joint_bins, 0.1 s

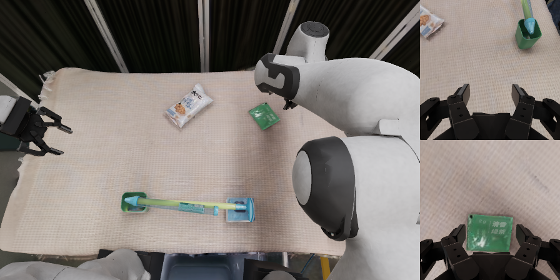R joints 8 32 -6 -105 4 137 3, 648 -210 89, 1 0 -100, -73 -69 0, 72. L joints -2 1 45 -133 -24 107 104, 349 459 193, -3 -54 -84, -100 5 0, 60. Camera 146 -15 848, 37 5 -93, 13 -99 0

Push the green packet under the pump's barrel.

127 132 128 129 128 131 128 215 128 128 128 128 128 128 128 181
